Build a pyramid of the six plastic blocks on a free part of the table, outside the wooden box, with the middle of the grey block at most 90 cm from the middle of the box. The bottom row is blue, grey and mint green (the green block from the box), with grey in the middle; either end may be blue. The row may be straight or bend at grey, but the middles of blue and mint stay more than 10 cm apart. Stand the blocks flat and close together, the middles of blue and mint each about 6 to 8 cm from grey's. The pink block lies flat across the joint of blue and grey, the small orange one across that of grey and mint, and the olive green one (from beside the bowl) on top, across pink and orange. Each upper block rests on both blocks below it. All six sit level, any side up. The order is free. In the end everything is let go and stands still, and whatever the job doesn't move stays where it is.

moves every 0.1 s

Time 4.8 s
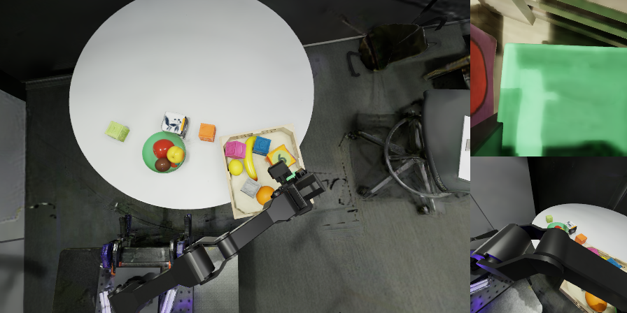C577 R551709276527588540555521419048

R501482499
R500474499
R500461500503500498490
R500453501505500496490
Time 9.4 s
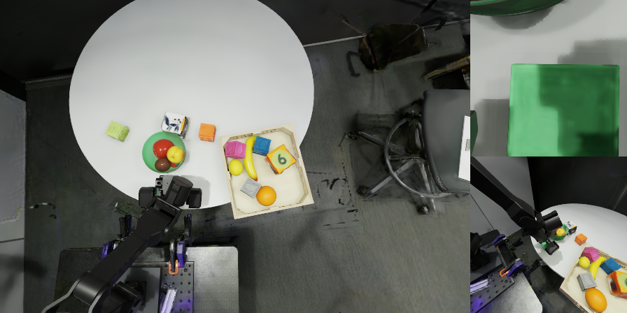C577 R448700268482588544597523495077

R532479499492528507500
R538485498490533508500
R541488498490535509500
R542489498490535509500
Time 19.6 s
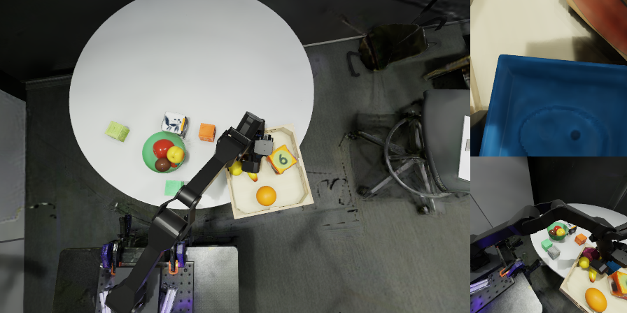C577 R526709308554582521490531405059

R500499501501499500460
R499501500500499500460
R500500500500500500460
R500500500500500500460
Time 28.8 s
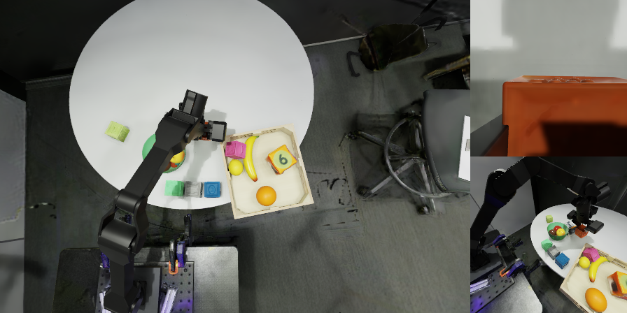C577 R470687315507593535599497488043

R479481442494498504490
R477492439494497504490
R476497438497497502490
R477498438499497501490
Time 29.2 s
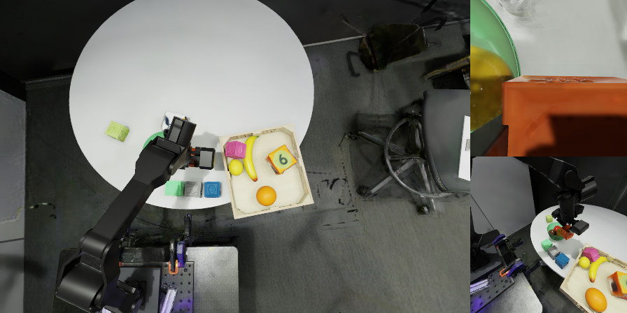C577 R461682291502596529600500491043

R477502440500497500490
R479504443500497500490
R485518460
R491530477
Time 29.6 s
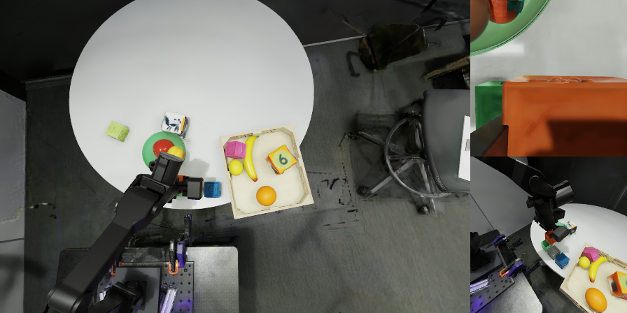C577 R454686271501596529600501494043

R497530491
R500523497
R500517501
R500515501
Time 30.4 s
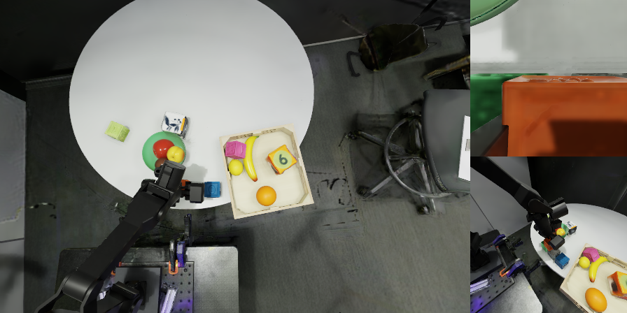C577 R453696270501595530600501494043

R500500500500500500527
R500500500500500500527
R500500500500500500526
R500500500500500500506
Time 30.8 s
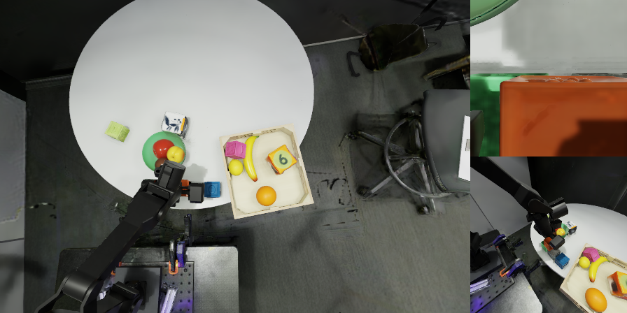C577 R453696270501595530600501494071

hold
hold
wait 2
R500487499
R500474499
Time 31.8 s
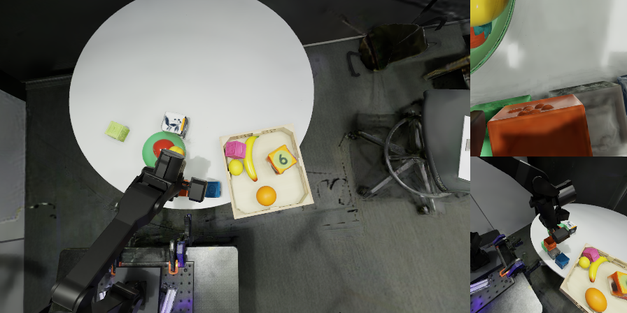C577 R459684275508596528595500470070

R527495521499534501500
R526496521499534501500
R526496522500534501500
R527496522500534501500
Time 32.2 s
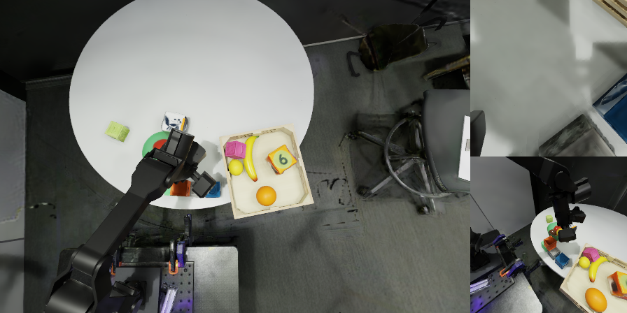C577 R470682284520596520571499430070

R527497522503533499500
R527499522505533497500
R528500522506533496500
R527500522506533496500
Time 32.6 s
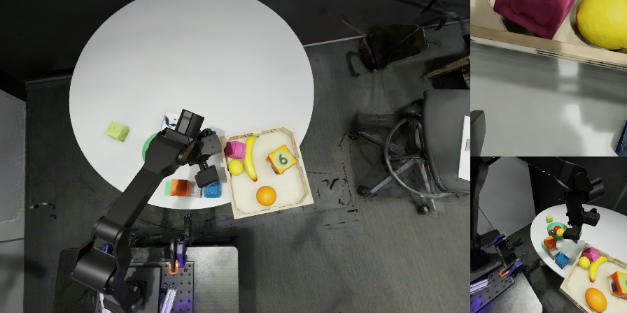C577 R481682293533594513532501405070

R526500521506532497500
R526500521506531497500
R520500516504525497500
R516500512503519497500
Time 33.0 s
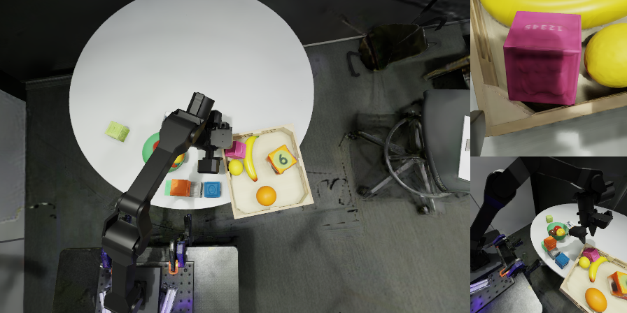C577 R490683300542591504494507400070

R507500506502510499500
R502500502501503500500
hold
hold
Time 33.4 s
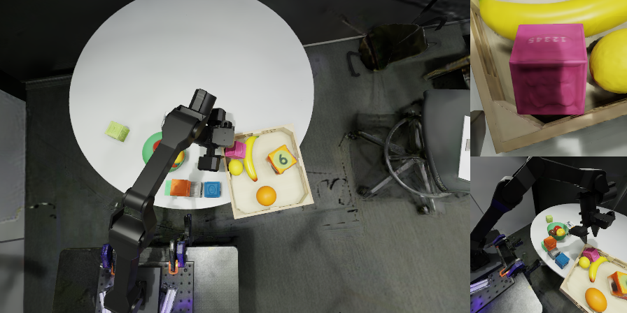C577 R491683301542590502489508401070

hold
hold
R506512502
R512524505500500501500
R517534506500501502500
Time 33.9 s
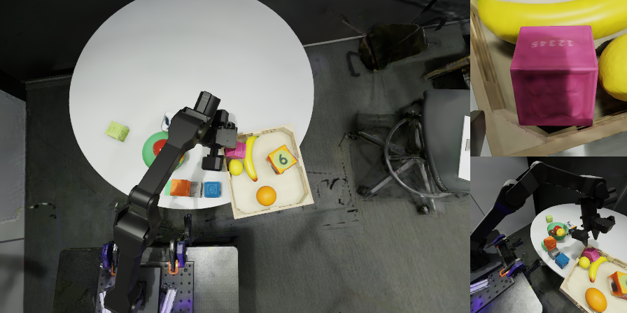C577 R494689302542591502489508401070

R519537506
R514531505
R509525503
R506519501
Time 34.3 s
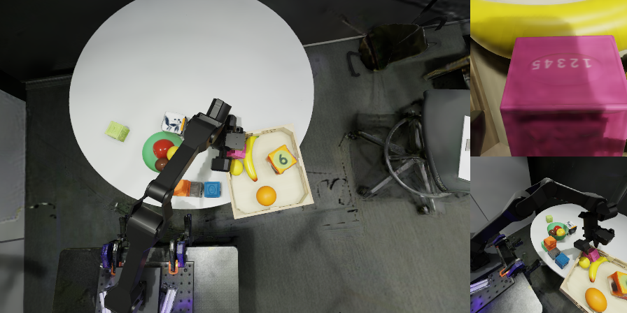C577 R499701304541591502488508401070

R504516501
R502509500500500501460
R501502500500500501460
R500499500500500500460
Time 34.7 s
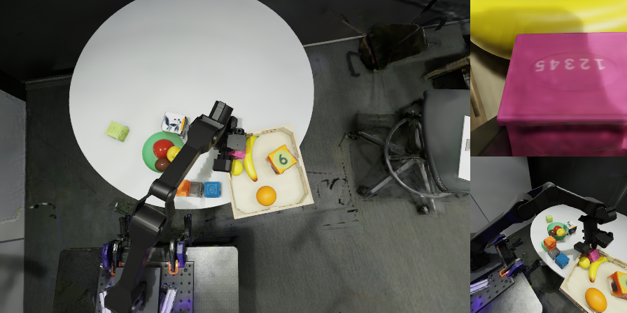C577 R500704304540592502488508401044

R500500500500500500460
R500501499500500500460
R500499501500500500460
hold
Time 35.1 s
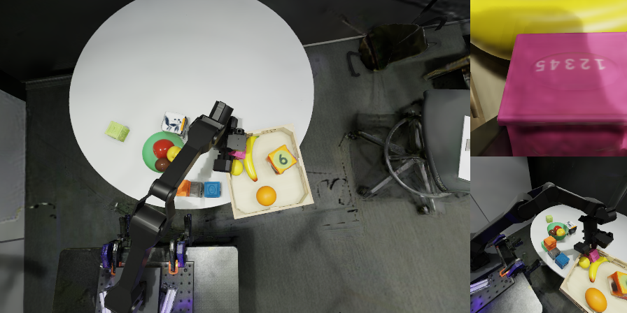C577 R500704304540592502488508401044

hold
hold
hold
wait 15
R503497499
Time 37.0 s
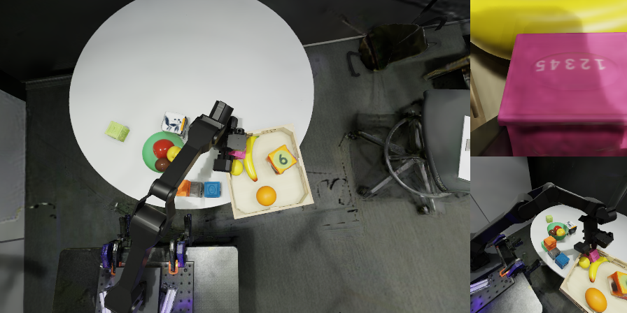C577 R500704304540592502488508401044

R506495497
R505485497501500500490
R502478498502500500490
R499464498504500497490
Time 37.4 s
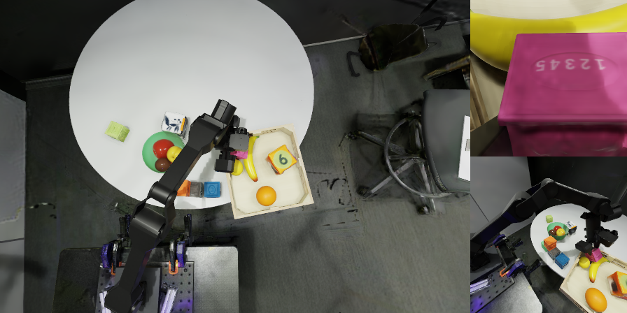C577 R501698303540592504488509401044

R498457497505500494490
R488465482501498506490
R478477469497496520490
R469489457493495531490
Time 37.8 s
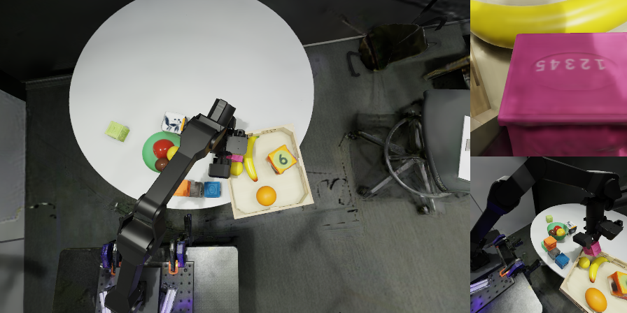C577 R495685295526597504489507401044

R464496451492494535490
R461498448498496535490
R459502445503498535490
R463510454505500530490
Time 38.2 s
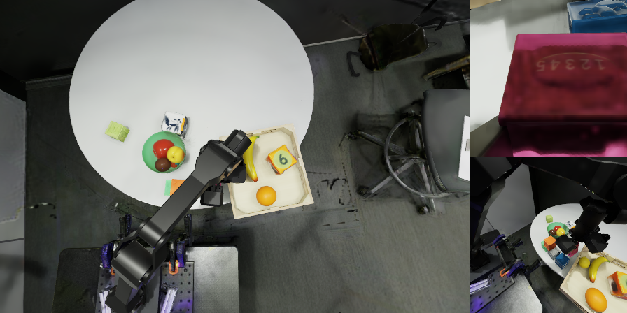C577 R480684274478597503490501400044

R468516463504500524490
R480521481502500513490
R490524494501500504490
R497520502
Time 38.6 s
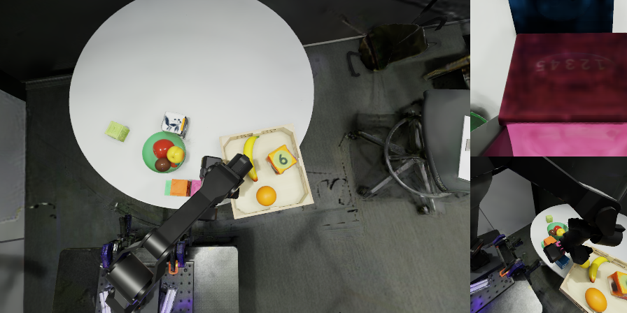C577 R473692267463593507490503401044

R499518500
R500508500
R500503500
hold
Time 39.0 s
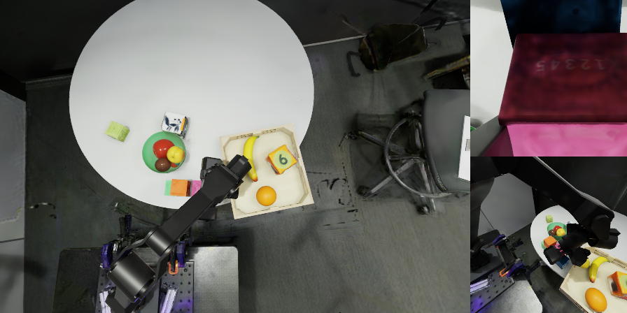C577 R473695267463593507490503401044

hold
hold
R500500500500500500528
R500500500500500500528
R500500500500500500526
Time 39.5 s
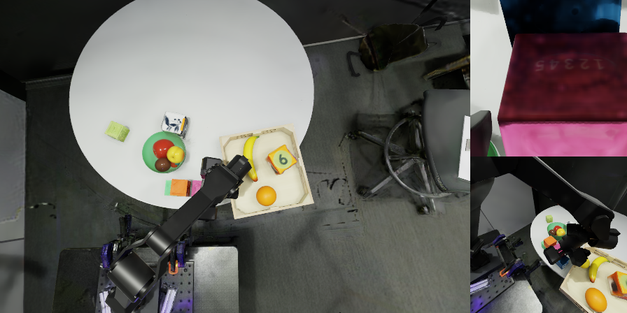C577 R473695267463593507490503401069

R500500500500500500506
hold
hold
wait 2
R499487500
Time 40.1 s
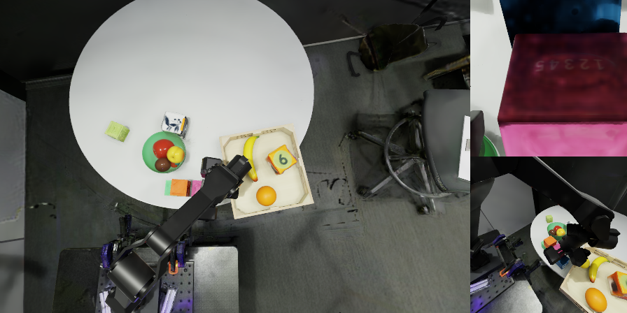C577 R473695267463593507490503401071

R499473499
R487469506501495497500
R474473513502489494500
R457484523503482490500
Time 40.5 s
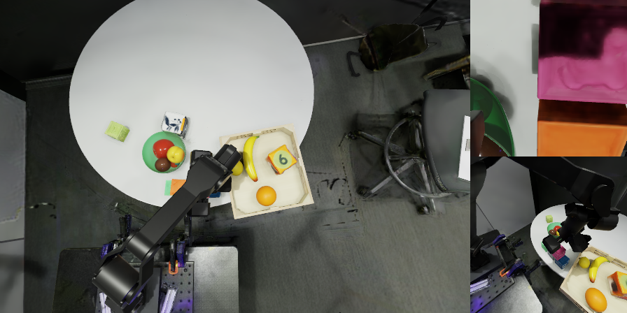C577 R466684271467594505500505400071

R450492528504479488500
R444497531504477487500
R445496531504477487500
R446497530504477487500
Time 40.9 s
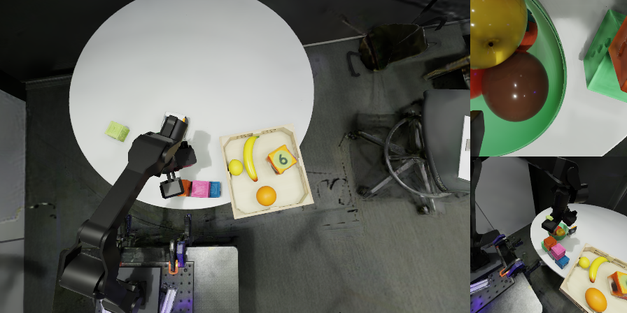C577 R444682283483599502533508406071

R446497530504477487500
R445499531506477487500
R445500531507478488500
R445501531508479489500
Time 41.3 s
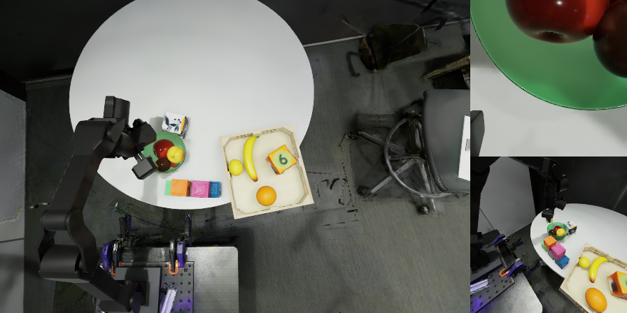C577 R422683296498600508562507422071

R445502532509479490500
R445503532510479490500
R445504532510479490500
R449503529509481490500
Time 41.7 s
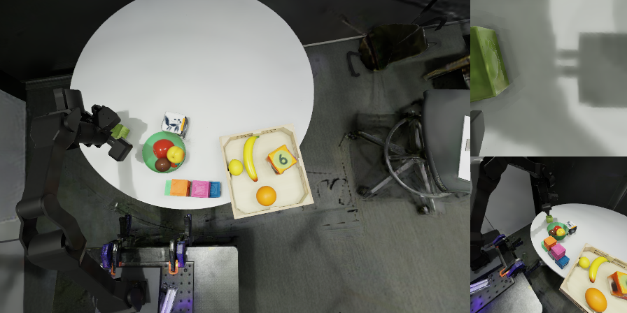C577 R400685308507597521583506445071

R451504527508482491500
R464502521506486493500
R474501516505490495500
R488500508502495497500
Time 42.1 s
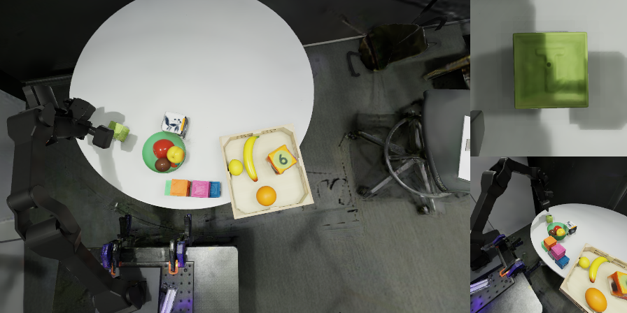C577 R386686316511595531592502461071

R497500503
hold
hold
hold
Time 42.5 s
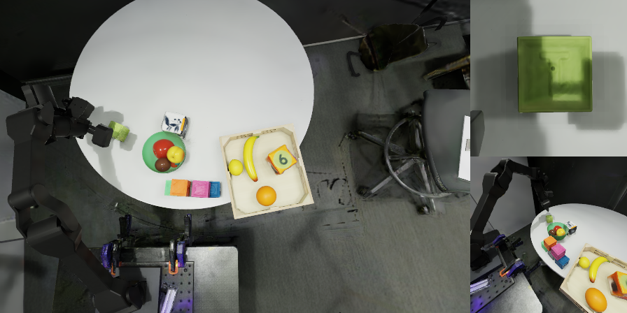C577 R386686317511595530592501462071

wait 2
R500515503
R500529506499499500500
R500543509
R502547511498499500500
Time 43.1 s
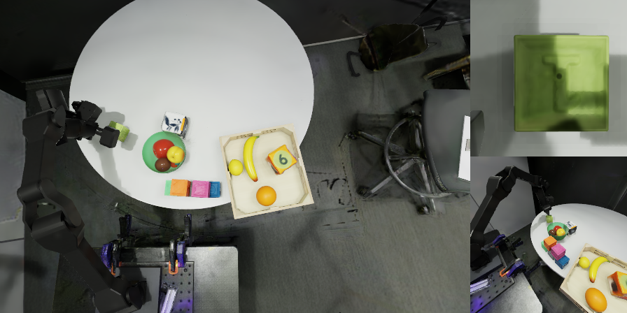C577 R386698319511595529593501463071

R502539511
R502530510
R502521508
R501517506
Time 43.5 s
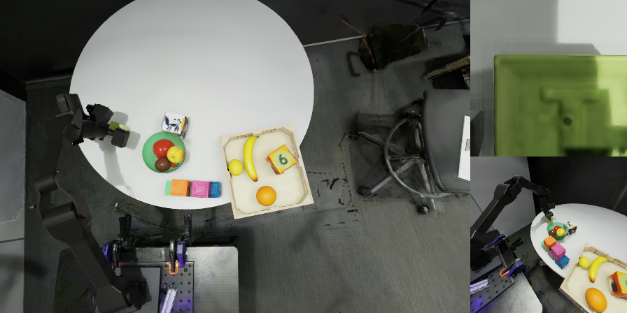C577 R387711322511595528593500463071

R501509504500500500460
R501502502500500500460
R500499501500500500460
R500500500500500500460
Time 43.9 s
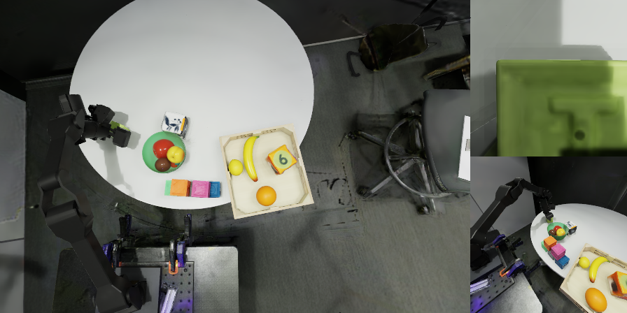C577 R387712322511595528593500463043

R499499500500500500460
R500500499500500500460
hold
hold
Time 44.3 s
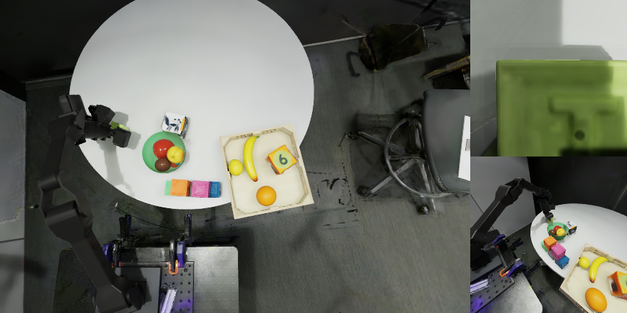C577 R387712322511595528593500463043

hold
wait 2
R500485500501500501490
R500470499503500502490
R505450496505500503490
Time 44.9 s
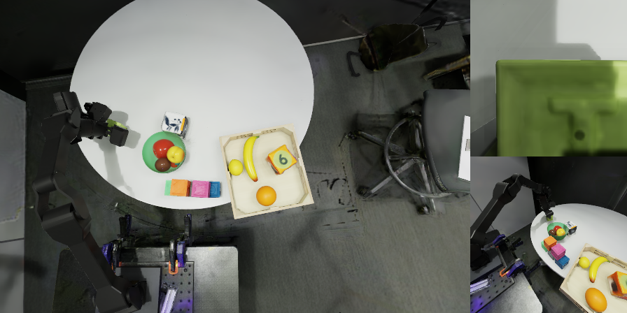C577 R387704322509595531593503463043

R510441491506500503490
R525447480502498501490
R538456471499495499490
R549473464496493498490
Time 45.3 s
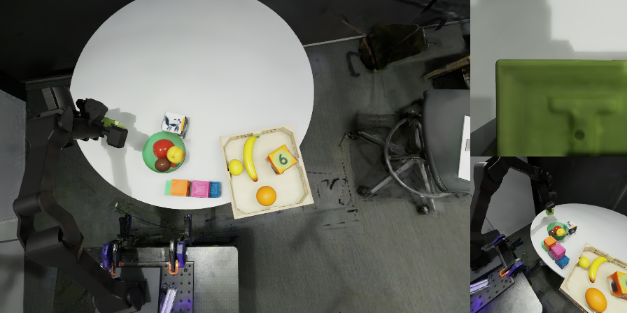C577 R399684314507594533594505467043

R553483460495493498490
R554489459494493498490
R555490459494493498490
R555491459497493498490
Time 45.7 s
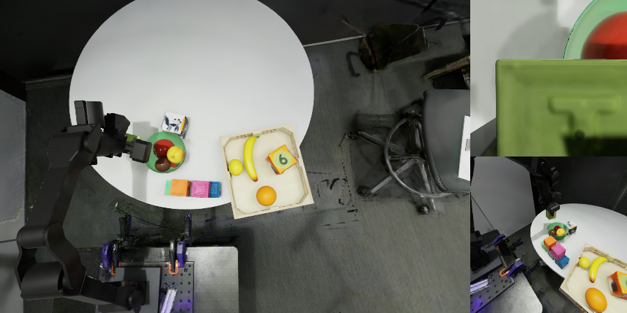C577 R421678298505596526597501476043

R556493459499493498490
R556496458500493498490
R555496459501493499490
R555497459502493499490
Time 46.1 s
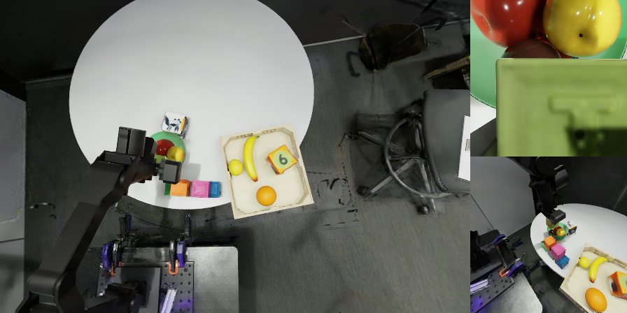C577 R443675281503596527599501485043

R556497459502492499490
R549505464502493498490
R541511470501495499490
R522519484
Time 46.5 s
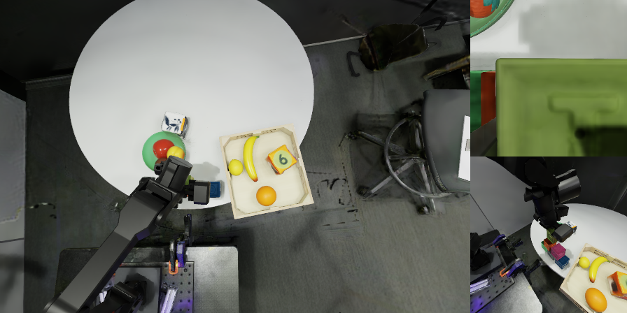C577 R461678268501596530600501494043

R507522496
R499521502
R500518501
R500509500
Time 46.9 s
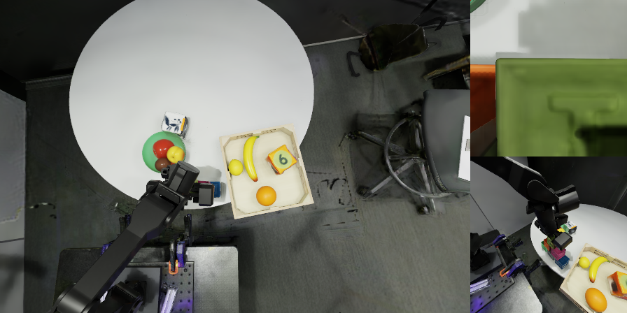C577 R462685268501595530600501494043

R499503500
hold
hold
R500500500501500500527
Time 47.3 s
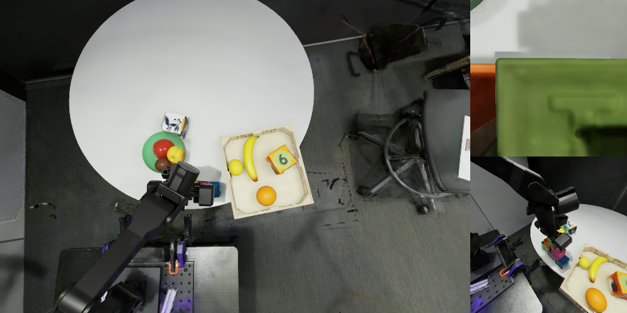C577 R462685268501595530600501494043

R500500500501500500527
R500500500500500500526
R500500500500500500505
hold
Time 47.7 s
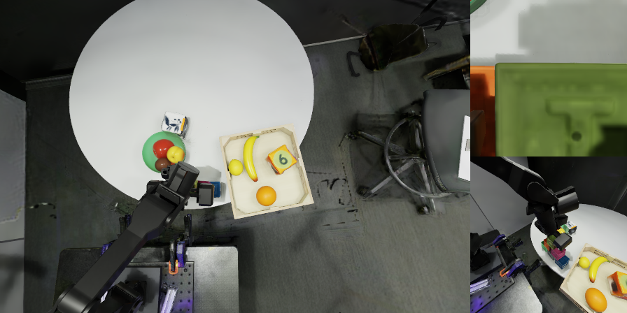C577 R462685268501595530600501494070

hold
hold
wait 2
R500488499
R500476499
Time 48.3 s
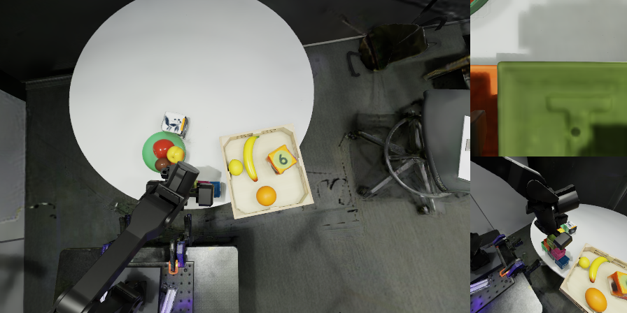C577 R462683267501595530600501494069

R500460497
R499451494
R500449489500500499513
R500453485500500499513
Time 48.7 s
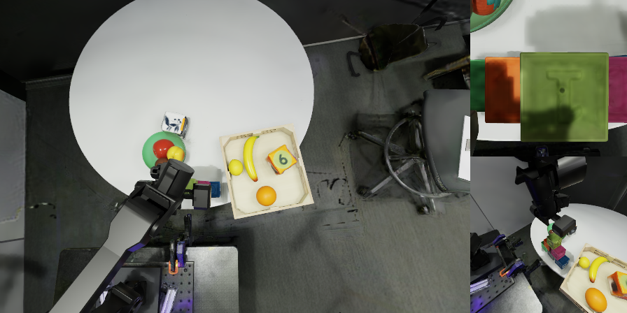C577 R462664265501595530600501494080

R500464487500500500509
R500473490
R500487495
R500496498
